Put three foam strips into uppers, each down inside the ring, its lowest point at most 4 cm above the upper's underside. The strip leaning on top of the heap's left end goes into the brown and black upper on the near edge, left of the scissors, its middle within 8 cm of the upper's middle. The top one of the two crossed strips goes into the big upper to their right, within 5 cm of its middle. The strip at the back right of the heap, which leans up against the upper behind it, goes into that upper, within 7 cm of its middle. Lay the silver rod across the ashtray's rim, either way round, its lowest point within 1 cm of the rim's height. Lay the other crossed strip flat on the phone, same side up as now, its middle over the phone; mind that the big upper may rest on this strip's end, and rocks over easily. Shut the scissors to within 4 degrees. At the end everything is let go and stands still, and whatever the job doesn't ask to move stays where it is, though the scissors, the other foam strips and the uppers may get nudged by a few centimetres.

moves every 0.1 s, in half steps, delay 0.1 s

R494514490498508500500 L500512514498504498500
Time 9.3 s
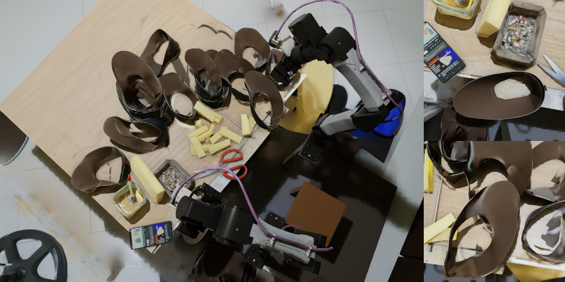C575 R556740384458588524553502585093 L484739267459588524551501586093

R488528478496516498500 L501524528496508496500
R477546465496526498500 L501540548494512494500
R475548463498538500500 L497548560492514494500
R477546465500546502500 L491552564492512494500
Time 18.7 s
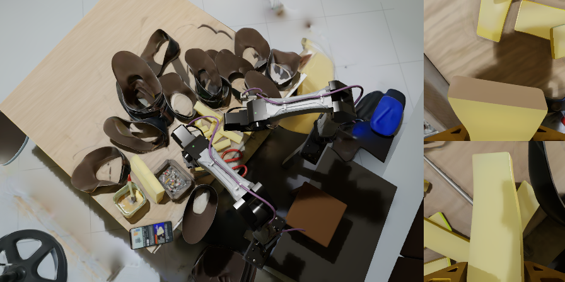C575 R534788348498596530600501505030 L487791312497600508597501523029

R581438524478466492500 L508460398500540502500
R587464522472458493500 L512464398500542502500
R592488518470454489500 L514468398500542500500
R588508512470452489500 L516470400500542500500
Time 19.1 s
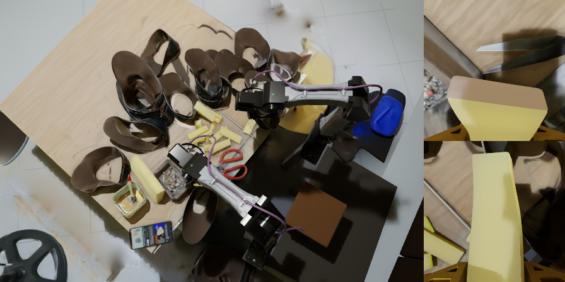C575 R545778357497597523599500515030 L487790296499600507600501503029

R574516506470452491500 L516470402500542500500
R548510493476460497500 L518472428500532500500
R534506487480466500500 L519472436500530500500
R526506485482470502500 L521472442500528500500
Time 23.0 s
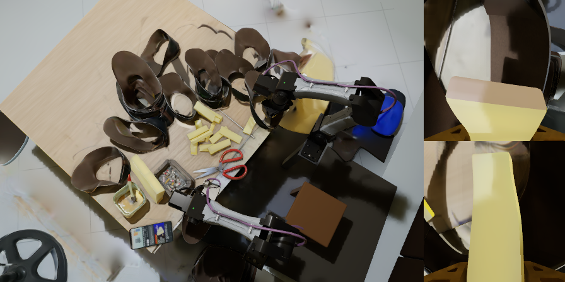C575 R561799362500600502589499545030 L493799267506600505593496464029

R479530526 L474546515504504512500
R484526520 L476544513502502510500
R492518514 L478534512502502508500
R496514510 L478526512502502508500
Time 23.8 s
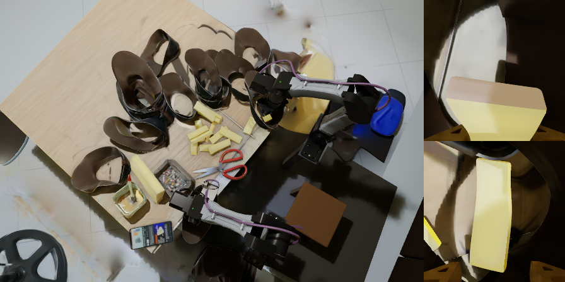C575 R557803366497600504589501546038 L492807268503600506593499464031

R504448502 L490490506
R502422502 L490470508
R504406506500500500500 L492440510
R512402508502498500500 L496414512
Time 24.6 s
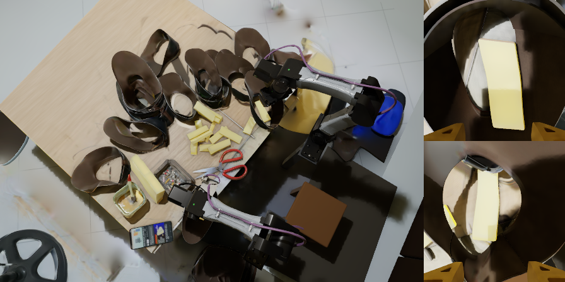C575 R557786370494600506588503548037 L490797271501600508592502462038

R529418547518470508500 L560460573510498492500
R527418549520468508500 L556462575512496494500
R523422547520468508500 L552464577514494496500
R521426544520468508500 L552466579514492498500
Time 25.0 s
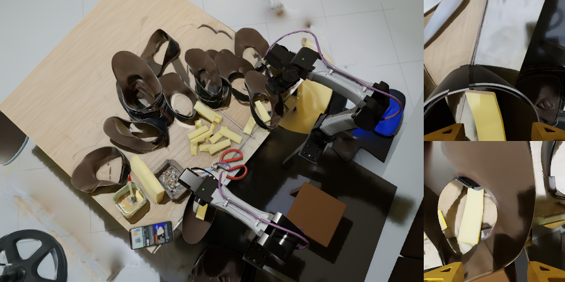C575 R560774378487598513581503559037 L500794284506599511590499457038

R517432536518470508500 L550468581516492498511
R513438530516474508500 L548468583516492498511
R508446522512478508500 L542470587518492500507
R506452518510482508500 L540470593520492502500
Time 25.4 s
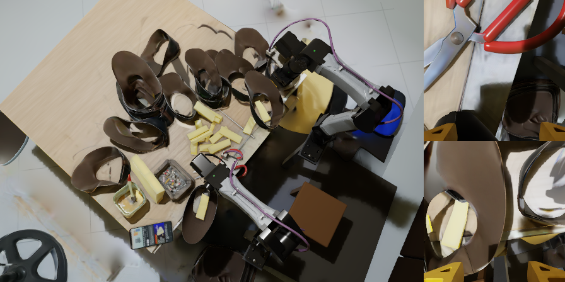C575 R563767385482597519574500568037 L510793294510599513590497456048

R502462508506486506500 L538476597522492500500
R500468502504490506500 L536478601522492500500
R498474498504494506500 L534482603522494500500
R498476500502496506500 L536484605520494498500
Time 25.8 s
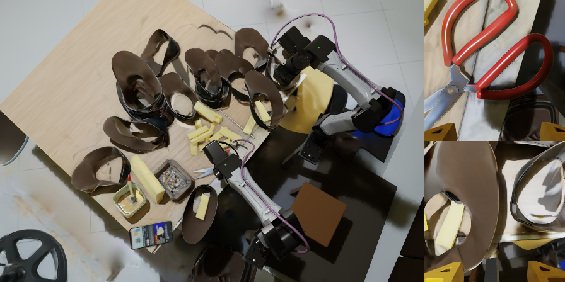C575 R564764387480596520569499572037 L518791304512598518589498455049

R498476500504498506500 L538484605520494498500
R498476500504498506500 L538484607522494498500
R498480500502500506500 L540484607524494497500
R500486500 L540484607524494497500
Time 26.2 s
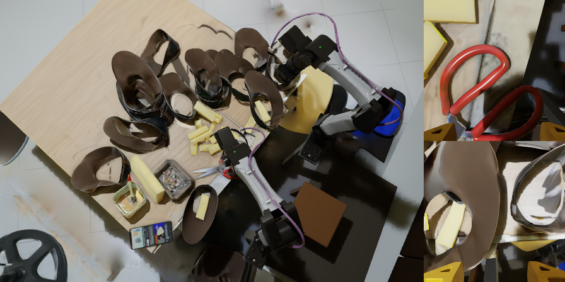C575 R564763387479596520569499573037 L525792314514597521589497454049

R500494500 L542484609524494495500
L543484613524496495500
L545486613524496495500
L544490611524496495500
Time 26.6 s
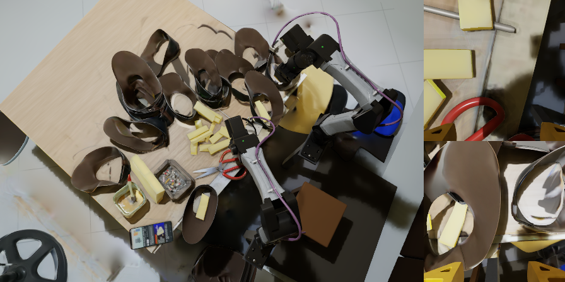C575 R564761387478595520569500573037 L533792327517595527588497453049

L532486589522496498500
L524494581520494498500
L518498578520494498500
L520502578518496498500
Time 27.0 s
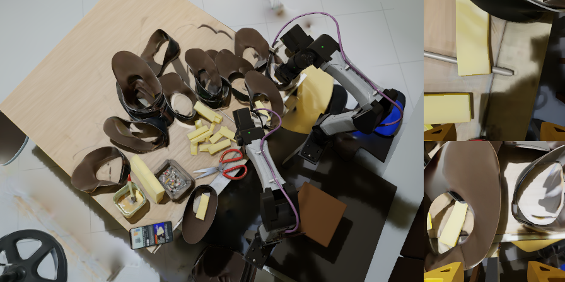C575 R564762386478595520569501573037 L538794336518594530589498454049

L518504572518498498500
L511502566518498500500
L507500560518498500500
L507498556516498500500
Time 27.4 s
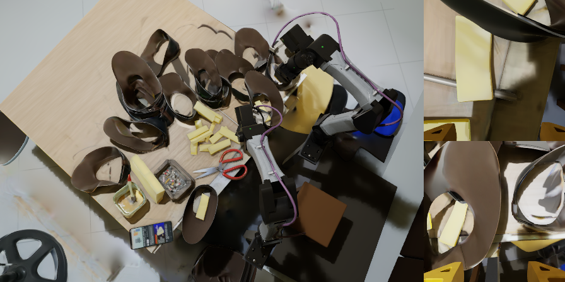C575 R564762386478595520569501573037 L540798340519593531589497454049

L507494550516498500500
L507494548516498500500
L505496548516498500500
L507502546514500500500
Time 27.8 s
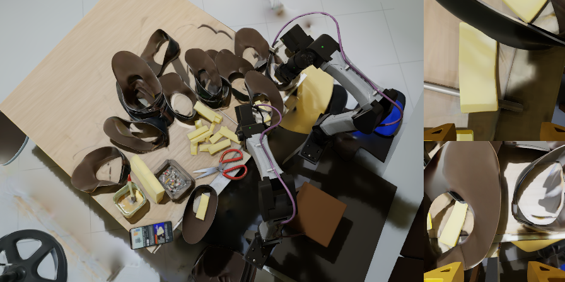C575 R564762386478595520569501573037 L540800342519593532589498454049

L507502542512500500500
L507496540512500500500
L507490538514500500500
L509488538514500500500
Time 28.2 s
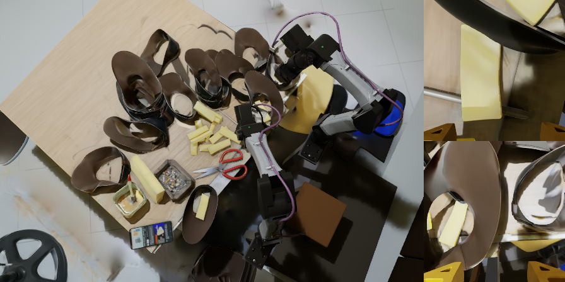C575 R564761386478595520569501573037 L539802343519593532589498454049

L509488536514500500500
L509488534512500500500
L507488530510500500500
L502490522508498500500
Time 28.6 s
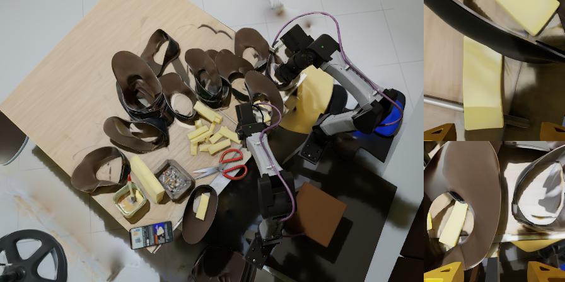C575 R564761386478595520569501573037 L540801345519592535589499454049

L498492514
L498496506
hold
hold
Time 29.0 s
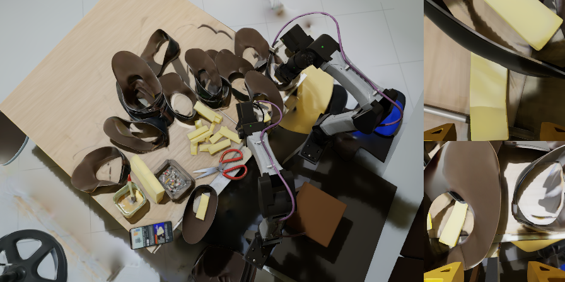C575 R564761386478595520569501573037 L540800348519591538589501455049

hold
L500512504
L500524508
L500538510498498500500
L500542510
L500538508
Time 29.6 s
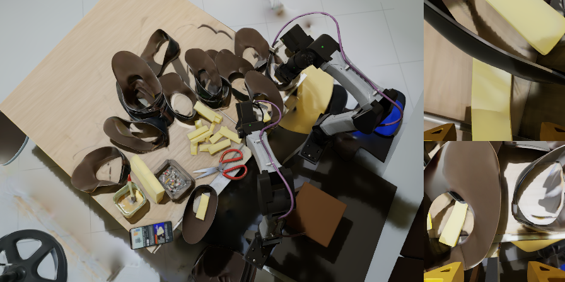C575 R564761386478595520569501573037 L540803349519590538589501455049

L498532506
L498528504
L498528502
L498526500
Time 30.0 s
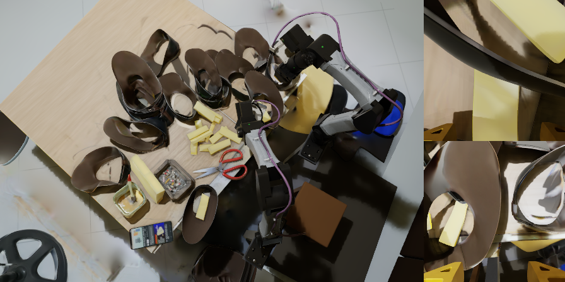C575 R564761386478595520569501573037 L540807351519590539590500456049

L498528498
L498528498
L498524496
L500520494
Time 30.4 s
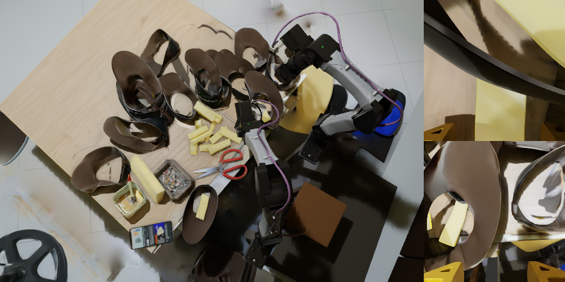C575 R564761386478595520569501573037 L540810353519590539590501456049

L500516492
L500514492
L500514490
L500514490
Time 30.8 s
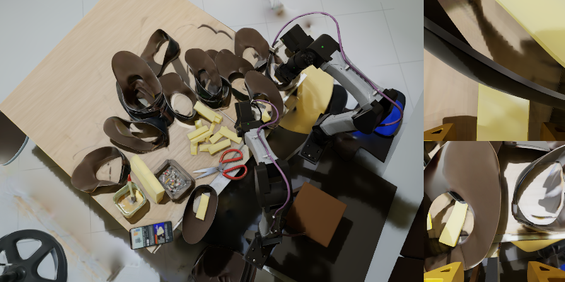C575 R564761386478595520569501573037 L540810353519590539590501456049

L500514490
L500512490
L500510490
L500508492
L500506494
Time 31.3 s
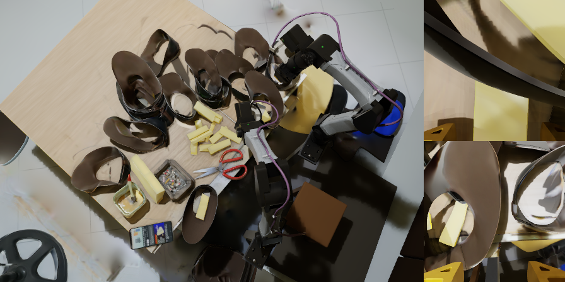C575 R564761386478595520569501573037 L540811352519590538590500456049

L498502498
hold
hold
hold
L498502500500498502471
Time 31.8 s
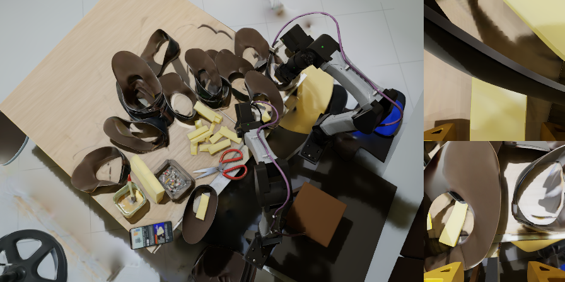C575 R564761386478595520569501573037 L540812352519591538590500456049

L498502500500498502471
L498502500500498502484
L498500500500498500494
L496498492492500504494
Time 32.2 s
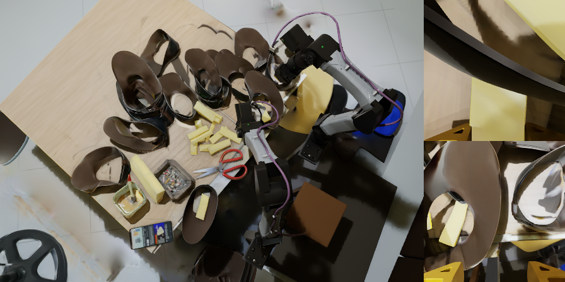C575 R564761386478595520569501573037 L540812352518591538590500456026

L492494484484500508494
L483490470478498510504
L475484459476498511500
L479460456478500508500
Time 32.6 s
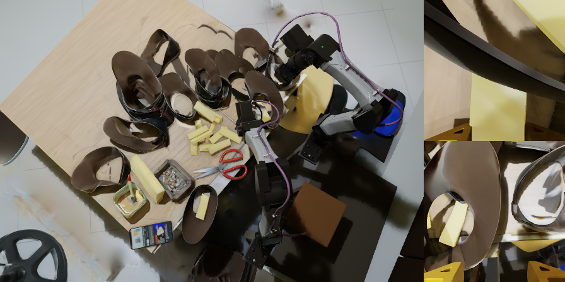C575 R564761386478595520569501573037 L539811351515592535590502457026

L483434462482500506500
R482504494502498498500 L487408466488500504500
R466510489 L487386470494500504500
R442518481504496496500 L475376463500496502500
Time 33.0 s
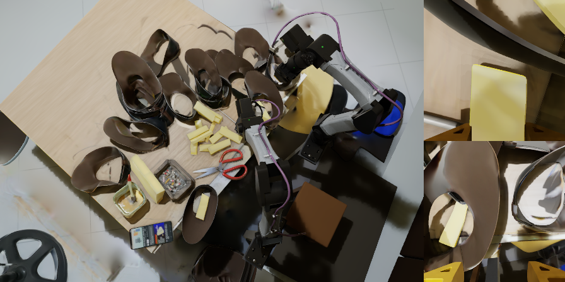C575 R563762386477595520568501573037 L538808348513595527590500457026

R430524480506498496500 L463372455502492502500
R424526480508502494509 L449390437504486502500
R424526484508504494509 L438406427504482502500
R426526486508506494505 L440420421504482502500
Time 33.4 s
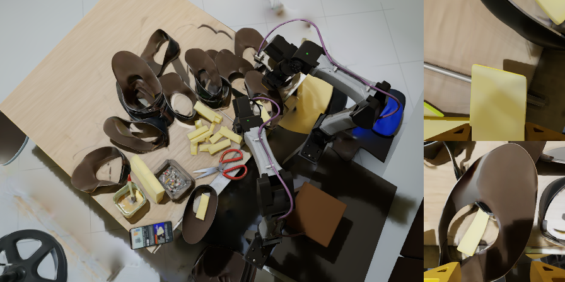C575 R551765381477596519563500578043 L533795344511595529593501462026

R424524488510506496500 L440442411500480502500
R424522488512506498500 L442456409500480500500
R424520486512504498500 L442462411500480500500
R422522486512504496500 L440466413502480502500
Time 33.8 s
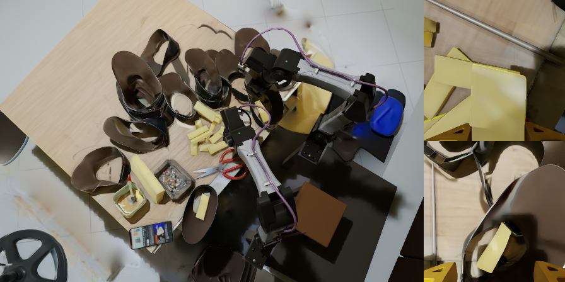C575 R538769377479596520561497579045 L523789334506595532597502474026

R422522486512504496500 L442466415504482502500
R424524486512504496500 L446468417506482502500
R426526484512504496500 L444470419508482502500
R426524482512502494500 L446470421508484502500
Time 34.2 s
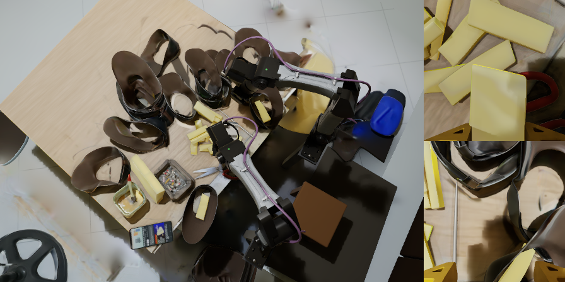C575 R525773373480595522560494580045 L512788322501595532599503488026

R426524482510502494500 L448472425508484502500
R426526482510502494500 L450470429510486502500
R430530482512502492500 L452472431512486502500
R432532480512500492500 L452470433514486502500
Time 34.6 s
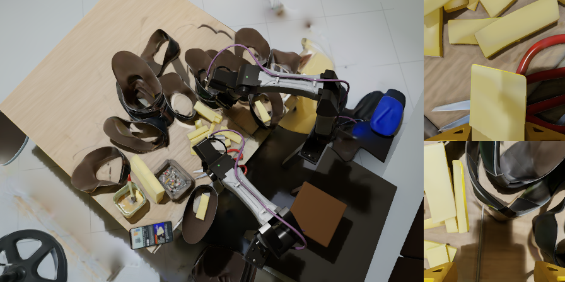C575 R511776369479595524558492581045 L502788310496595532600504501026

R438538479512500490500 L453470435514486502500
R446544481510500488500 L451470437516486502500
R454548483510502488500 L453470439516486504500
R470554489510502488500 L453470439514486504500
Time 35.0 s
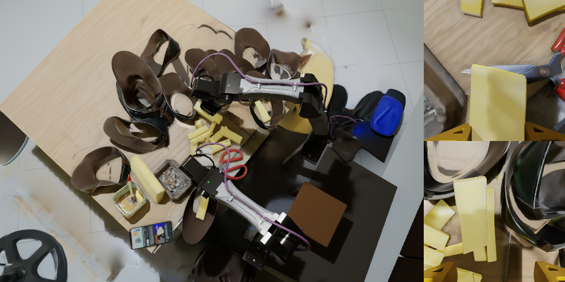C575 R498781365478594526556490582045 L492788298492594533599503514026

R484558492508502488500 L453468443514488506500
R496552498508502490500 L449468443516488508500
R496546502508504492500 L449468443516486508500
R500536502508504494500 L447470443516486508500
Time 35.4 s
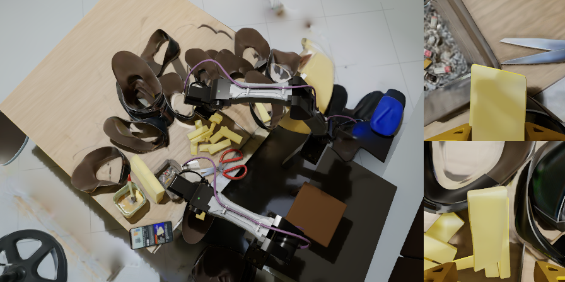C575 R494787364481595526555488582045 L483788287488593534596502527026

R506534502508502492500 L445470445514486508500
R510532500508502490500 L441472447514486508500
R512532500506502490500 L437472449514486508500
R514532500506502488500 L431472450514486508500
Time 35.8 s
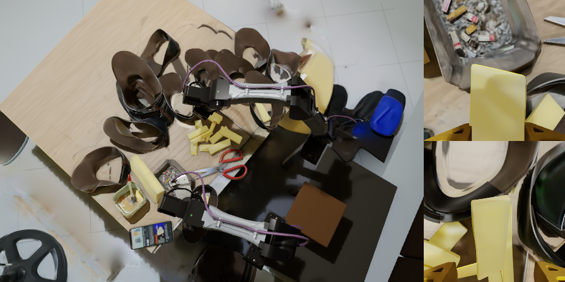C575 R492787364479594527556489582045 L475788276483592534592502539026

R514532500506502488500 L431470448514486510500
R514530498506502488500 L429470448514486510500
R514522498504502492500 L431470448514486510500
R510510500 L429474448512486510500
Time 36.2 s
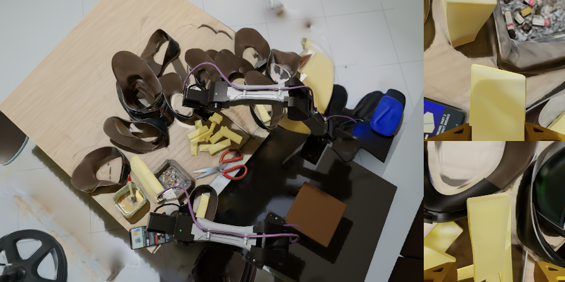C575 R493790364482594529556485582045 L466788266479591534587501550026

R506500502 L429476446512486510500
R500494502 L431482446512486510500
R500494502 L431484446512486512500
R500494500 L449480465510492512500
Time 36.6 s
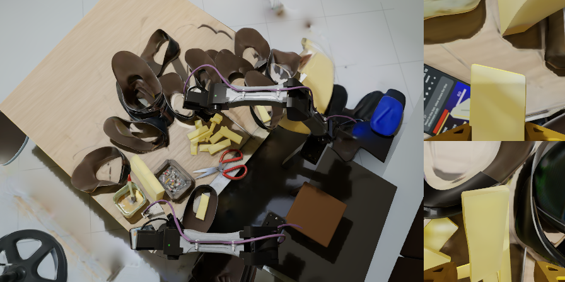C575 R494792364484594530556484581045 L456789256475591534580500560026

R500494500 L453482471510494512500
R500494500 L453480473510494512500
R500494500 L451482471510494510500
R500494500 L455484471510494510500
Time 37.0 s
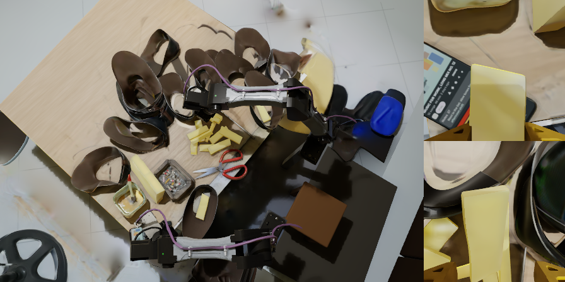C575 R494792364484594530556484581045 L450791250472590533577500564026

R500494500 L463482477510494510500
R500494500 L468480483510496510500
R500496500 L470480487508496510500
R500494500 L472478489508498510500
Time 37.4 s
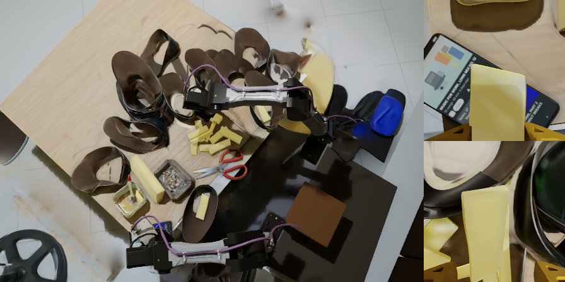C575 R494792364484594530556484581045 L447793246470590533574500567026

R500494500 L474478489508498510500
R500496500 L474478487508496510500
R500496500 L472478487508496510500
R500496500 L474478489508496508500
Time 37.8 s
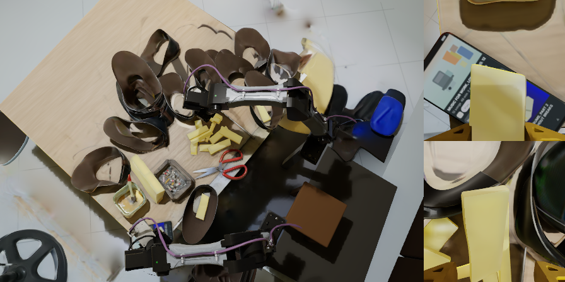C575 R494792364484594530556484581045 L445794245469589533573500568026

R500496500 L478476492508498508500
R500496500 L480474494508498508500
R498496500 L484472496508500508500
R498494500 L484472496508500508500
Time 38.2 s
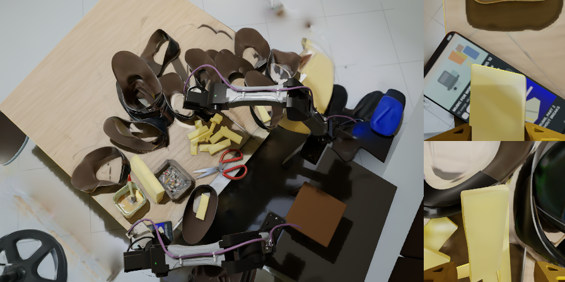C575 R494792364485594530556483581045 L444795244469589533572500569026

R498494500 L484474496508500508500
R498494500 L484474496508500508500
R498494500 L488478498506500506500
R498496500 L494486502
L500494504
